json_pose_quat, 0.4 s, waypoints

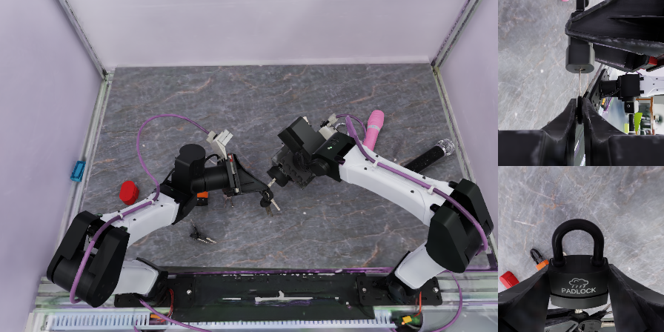R 280 -30 141, 50 16 -85, -56 -69 -45, 53. L 233 33 146, 30 -91 -28, -31 -37 87, 5. Camera -160 37 979, 47 3 -88, 0 -100 -3
{"right": {"position": [0.280, -0.030, 0.141], "rotation": [0.171, -0.894, 0.356, -0.210], "gripper": 0.053}, "left": {"position": [0.233, 0.033, 0.146], "rotation": [0.560, 0.798, -0.042, 0.220], "gripper": 0.005}}

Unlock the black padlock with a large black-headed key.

{"right": {"position": [0.281, -0.030, 0.141], "rotation": [0.170, -0.894, 0.356, -0.213], "gripper": 0.040}, "left": {"position": [0.248, 0.022, 0.147], "rotation": [0.567, 0.787, -0.047, 0.237], "gripper": 0.000}}
